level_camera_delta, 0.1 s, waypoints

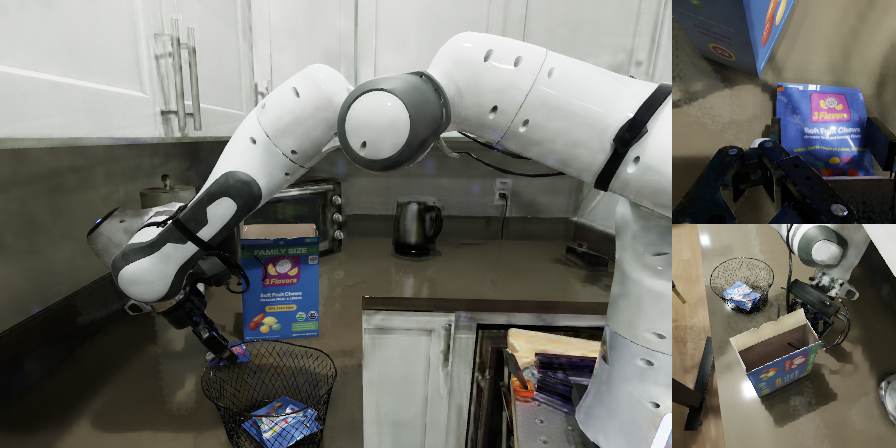R -220 429 696, 47 83 28, 52 0 -86, 64. Camera 447, 0 23 97, 100 0 0

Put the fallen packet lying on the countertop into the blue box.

R499476495499499500459
